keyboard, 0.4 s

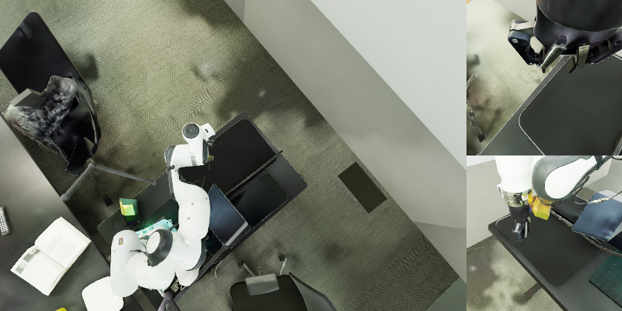R -164 1304 232, 1 100 0, 98 -1 -22, 56. Camera 1442, 1 99 13, 100 -1 0

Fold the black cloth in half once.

> d26 f52 w21 e23 x1
